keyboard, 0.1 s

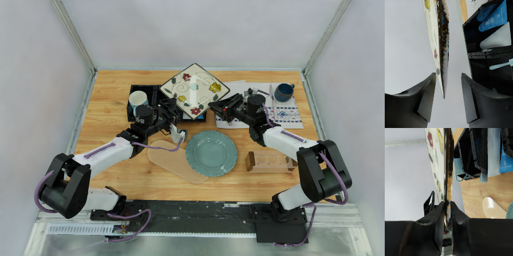R 73 739 537, -67 25 70, 17 97 -18, 8. L -78 742 538, 68 29 67, -21 96 -20, 42. Camera 947, -1 86 51, 100 1 0

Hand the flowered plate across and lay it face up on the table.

R> x8 L> x1
